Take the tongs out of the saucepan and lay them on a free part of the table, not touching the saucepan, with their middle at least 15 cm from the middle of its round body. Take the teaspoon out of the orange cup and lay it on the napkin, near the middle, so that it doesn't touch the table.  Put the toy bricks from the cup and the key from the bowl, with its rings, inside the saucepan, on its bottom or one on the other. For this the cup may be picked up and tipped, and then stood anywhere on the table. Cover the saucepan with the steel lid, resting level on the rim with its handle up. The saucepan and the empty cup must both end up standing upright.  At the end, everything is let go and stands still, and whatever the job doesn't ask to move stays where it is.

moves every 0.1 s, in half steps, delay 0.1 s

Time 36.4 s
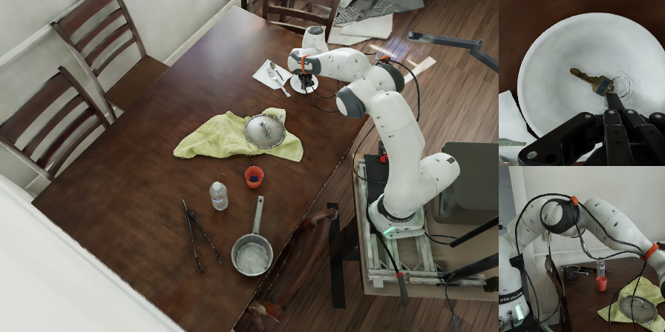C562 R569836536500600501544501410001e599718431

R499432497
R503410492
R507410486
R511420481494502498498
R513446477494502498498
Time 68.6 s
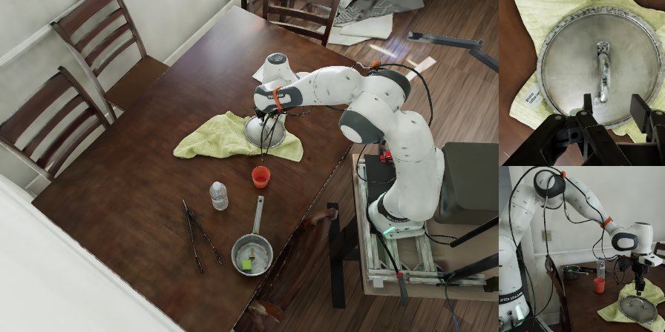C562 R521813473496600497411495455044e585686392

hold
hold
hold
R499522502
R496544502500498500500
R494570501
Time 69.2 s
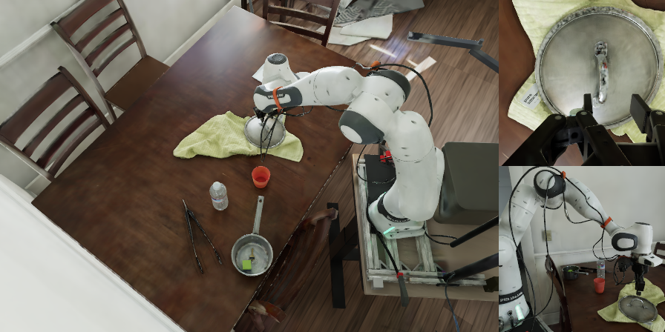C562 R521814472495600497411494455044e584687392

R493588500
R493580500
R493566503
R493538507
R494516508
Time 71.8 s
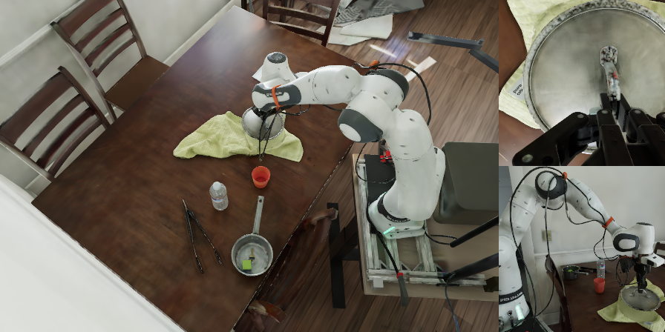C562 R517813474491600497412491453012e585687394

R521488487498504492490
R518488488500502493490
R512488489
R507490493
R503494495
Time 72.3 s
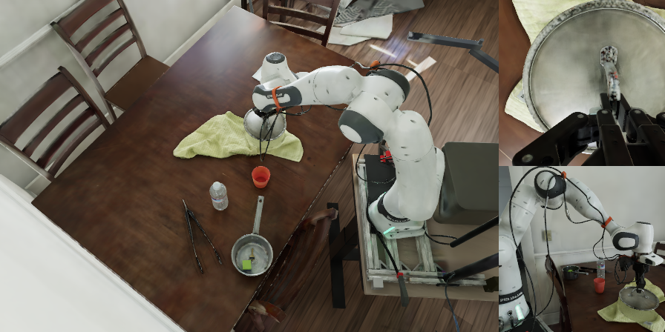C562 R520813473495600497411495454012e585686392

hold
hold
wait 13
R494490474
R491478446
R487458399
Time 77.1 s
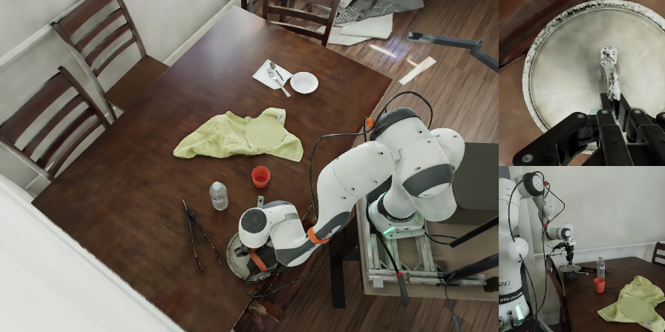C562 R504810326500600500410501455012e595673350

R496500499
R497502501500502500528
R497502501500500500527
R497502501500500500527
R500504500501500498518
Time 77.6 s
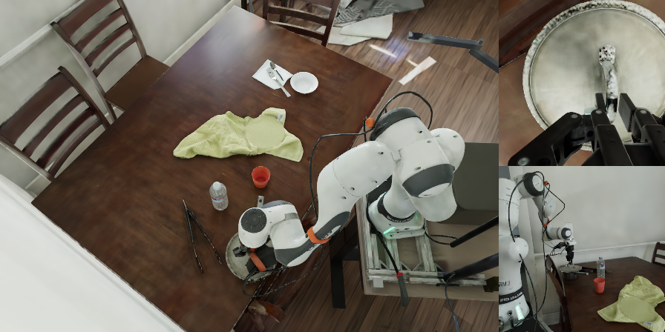C562 R503809326499600500410500456031e595673350

R504506501499500497509
R504506501
R504504501
hold
hold
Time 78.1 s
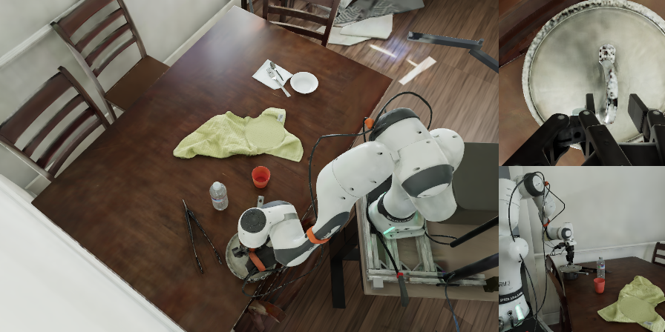C562 R503810326500600500410500456039e595674350

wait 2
R503466499
R503434499
R503396499
R507366500
R511374502
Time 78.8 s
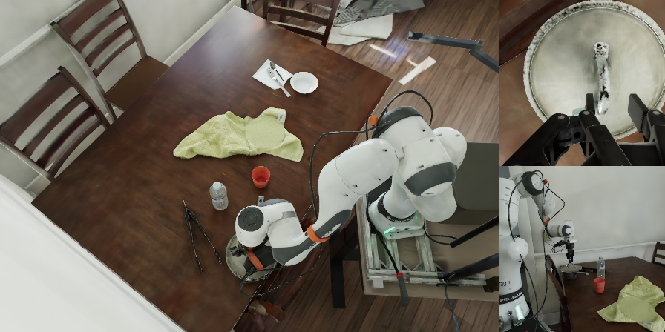C562 R501801325501600500410501457039e598672351

R514394505
R515436506
R515470506
R514492505
R511500505
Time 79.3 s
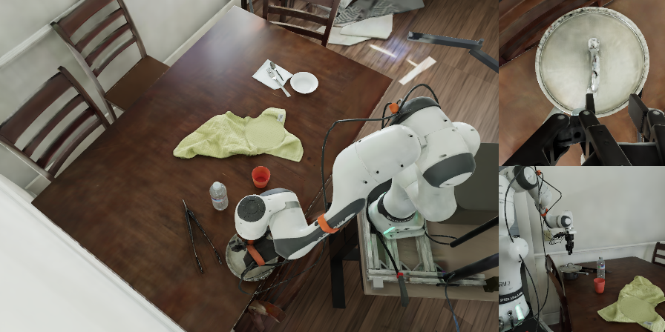C562 R501788325500600499410500457039e605668354

R511500505
R511500505
R509500504
R509500504
R507498505
R505498503
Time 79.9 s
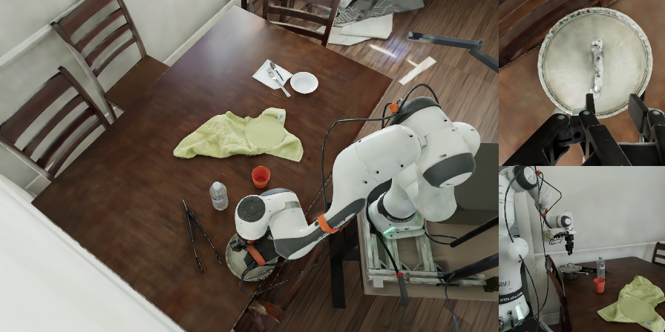C562 R502788326501600500410501457039e606668354

R503496502
R503496502
R501496503
hold
hold
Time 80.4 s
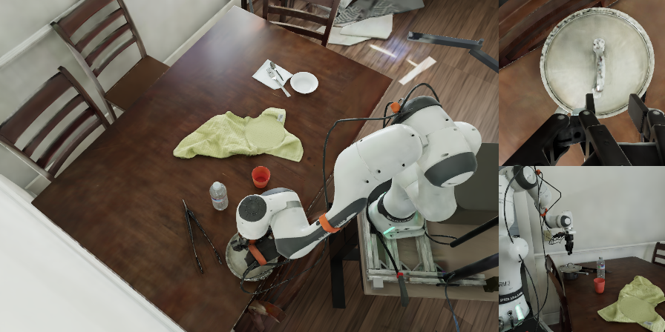C562 R503788326501600500410501456039e606668354

hold
hold
hold
hold
hold
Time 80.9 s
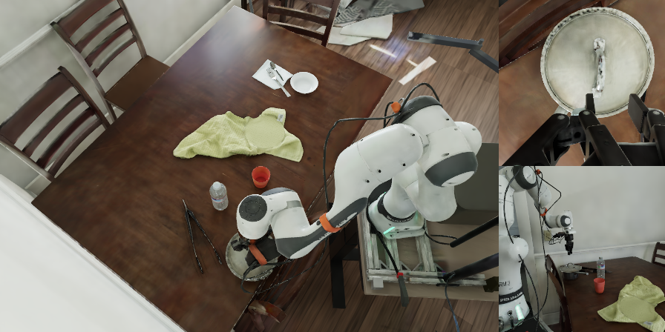C562 R503788326501600500410501456039e606668354

hold
hold
hold
hold
hold
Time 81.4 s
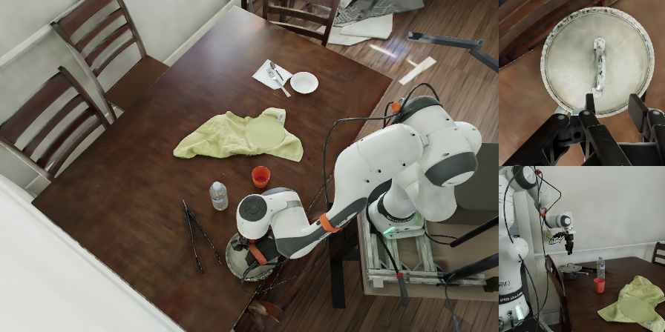C562 R503788326501600500410501456039e606668354

hold
hold
hold
hold
hold
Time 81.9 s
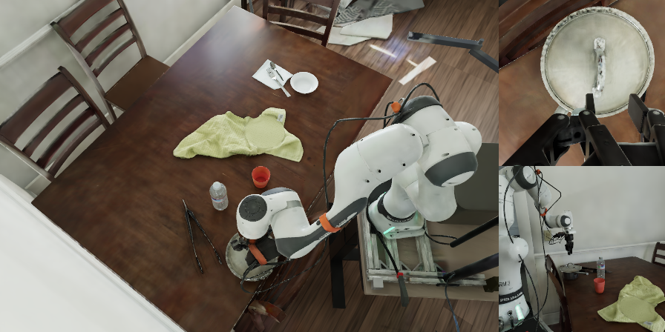C562 R503788326501600500410501456039e606668354

done
